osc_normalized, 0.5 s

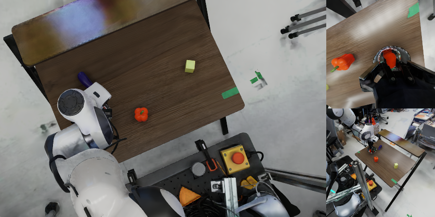R 579 187 31, 0 0 -100, 32 95 0, 34. Camera 370 19 1317, 12 -5 -99, -37 -93 0

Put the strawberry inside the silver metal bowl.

[0.001, 0.000, -0.003, 0.000, 0.000, 0.000, -0.27]
